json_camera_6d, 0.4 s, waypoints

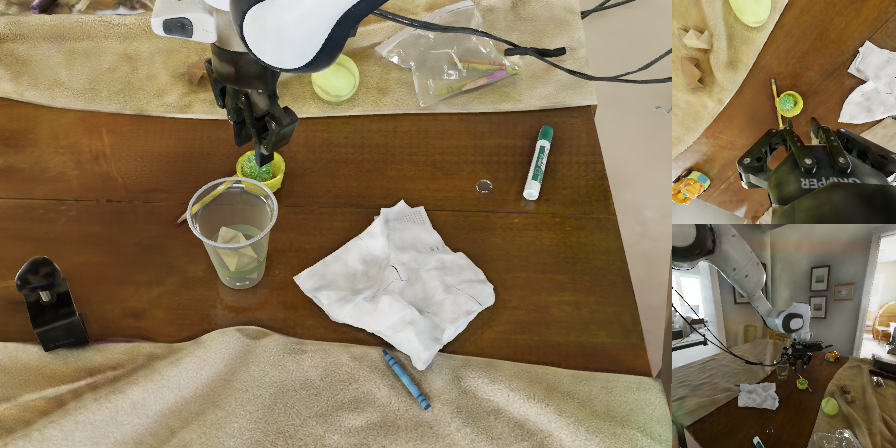R -94 -90 959, -3 63 77, 64 60 -47, 38. Camera 785, 0 -63 -78
{"arm": {"position": [-0.094, -0.090, 0.959], "rotation": [0.764, -0.486, 0.424, 0.644, 0.602, -0.472], "gripper": 0.038}}

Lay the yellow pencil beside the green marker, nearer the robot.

{"arm": {"position": [-0.153, -0.066, 0.998], "rotation": [0.649, -0.592, 0.477, 0.760, 0.504, -0.409], "gripper": 0.038}}
